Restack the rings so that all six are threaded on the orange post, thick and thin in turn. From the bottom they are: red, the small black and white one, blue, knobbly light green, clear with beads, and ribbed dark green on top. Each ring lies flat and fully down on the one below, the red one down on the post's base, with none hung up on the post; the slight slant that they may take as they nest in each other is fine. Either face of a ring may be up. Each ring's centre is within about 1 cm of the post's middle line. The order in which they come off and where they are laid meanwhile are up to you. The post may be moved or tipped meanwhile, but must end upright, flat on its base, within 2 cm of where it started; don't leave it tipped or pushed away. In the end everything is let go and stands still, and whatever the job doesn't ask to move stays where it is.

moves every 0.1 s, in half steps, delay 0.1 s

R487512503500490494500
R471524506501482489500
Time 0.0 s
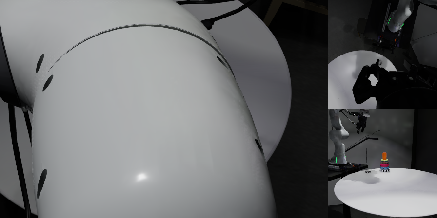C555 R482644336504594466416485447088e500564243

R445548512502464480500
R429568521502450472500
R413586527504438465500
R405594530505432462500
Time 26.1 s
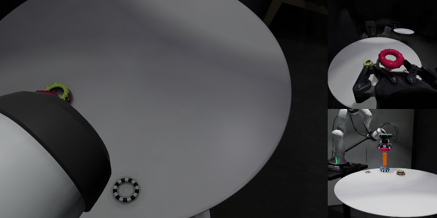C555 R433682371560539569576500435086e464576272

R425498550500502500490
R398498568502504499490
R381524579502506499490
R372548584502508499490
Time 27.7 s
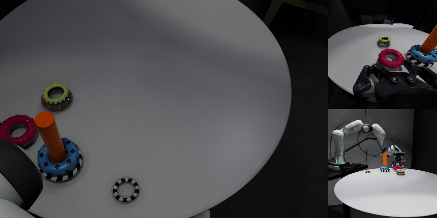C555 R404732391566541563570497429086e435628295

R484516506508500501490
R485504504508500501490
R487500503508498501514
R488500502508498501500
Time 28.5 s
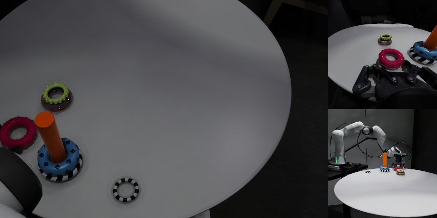C555 R402735392566540563570498428088e434633295

R497498500
hold
hold
hold
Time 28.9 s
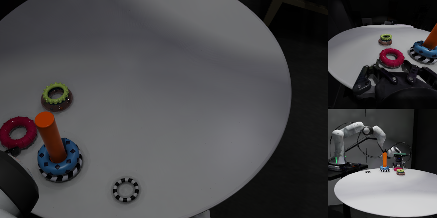C555 R401735391566539564570500429088e433634294

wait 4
R486494483
R474488467
R482474429497500503500
R496458396495500504500
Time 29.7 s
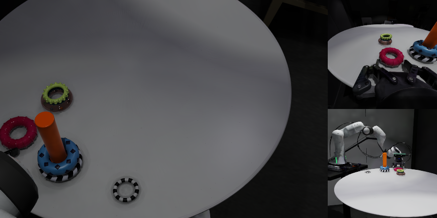C555 R400735390566540564570500429088e433632293

R552450378494500505500
R605444373492500506500
R645446375489500509500
R665450376486498512500
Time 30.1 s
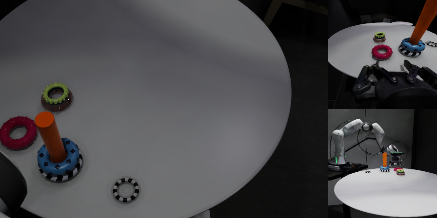C555 R403732376565543563569501428088e434621289

R677454375485498513500
R677456372483496514500
R671454374486494514500
R665452376486492514500
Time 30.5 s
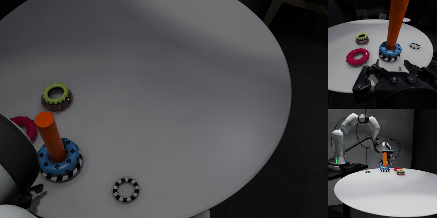C555 R425729361564550558567499426088e444600286

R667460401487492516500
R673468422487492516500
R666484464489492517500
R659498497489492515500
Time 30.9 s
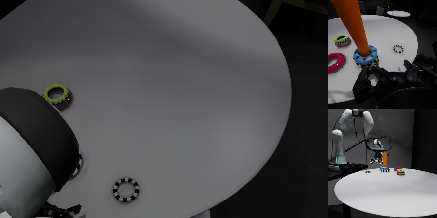C555 R448726349561557555568499427088e457585281

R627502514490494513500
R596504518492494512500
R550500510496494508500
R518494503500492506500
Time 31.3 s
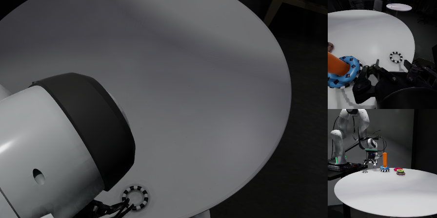C555 R469728351558563552568498426088e467580282

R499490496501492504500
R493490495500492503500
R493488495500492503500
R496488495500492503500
